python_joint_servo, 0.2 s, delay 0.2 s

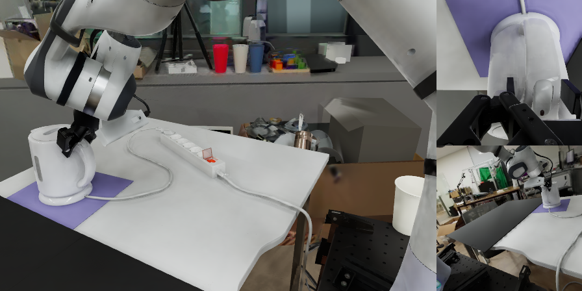R joints 8 46 -16 -94 64 169 -57, 783 -135 151, 57 -4 -82, 6 100 0, 55. Camera 116 439 529, 39 -82 -42, -90 -43 0
arm.servo_j([0.142, 0.808, -0.285, -1.645, 1.115, 2.957, -0.990])
arm.gripper.move(0.055)

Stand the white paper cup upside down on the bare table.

arm.servo_j([0.243, 0.650, -0.380, -1.801, 1.055, 2.915, -0.924])
arm.gripper.move(0.088)
